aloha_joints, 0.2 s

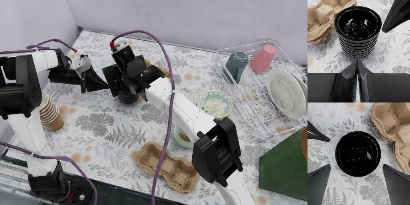R joints 53 140 133 -36 8 9, 397 185 128, 56 48 -67, 65 -76 -1, 91. L joints 19 124 84 -66 77 105, 394 275 84, 26 -94 -21, -96 -27 2, 0. Camera -31 -23 750, 51 13 -85, 24 -97 0
[0.328, 2.158, 1.468, -1.159, 1.338, 1.832, 0.00, 0.920, 2.445, 2.324, -0.623, 0.147, 0.162, 0.99]

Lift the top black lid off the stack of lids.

[0.299, 2.107, 1.457, -1.085, 1.343, 1.747, 0.00, 0.920, 2.470, 2.315, -0.611, 0.151, 0.165, 1.00]
